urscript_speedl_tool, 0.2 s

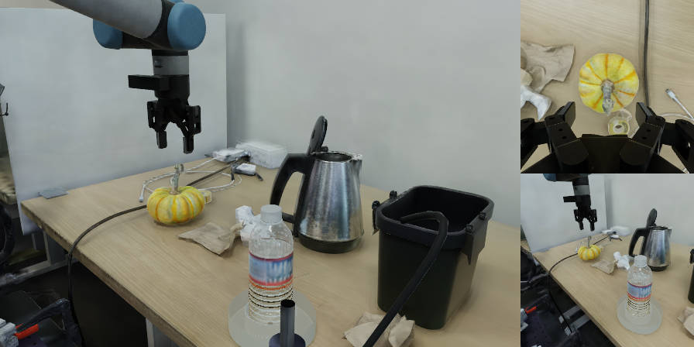R -189 243 961, -1 100 -1, -83 0 56, 70. Camera 416, 0 30 95, 100 0 0

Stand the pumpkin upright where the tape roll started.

speedl(in_tool([-0.001, 0.002, -0.159, 0.01, -0.01, 0.00]), a=5)
rq_move(45)
